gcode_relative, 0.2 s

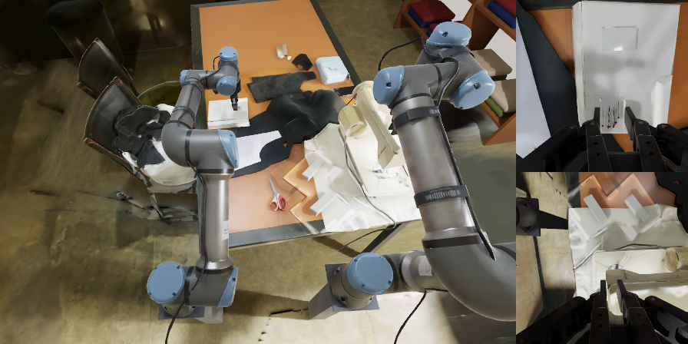R 383 -416 419, 0 1 -100, 100 7 0, 15. L 851 113 103, 9 0 -100, 99 5 9, 32. Camera -178 24 1074, 54 -1 -84, -4 -100 -2

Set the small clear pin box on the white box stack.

T1 G91 G1 X0.0 Y0.0 Z0.0 A0.0 B0.0 C0.0 S15.9
T2 G91 G1 X7.7 Y17.8 Z-13.7 A0.0 B0.0 C0.0 S15.9
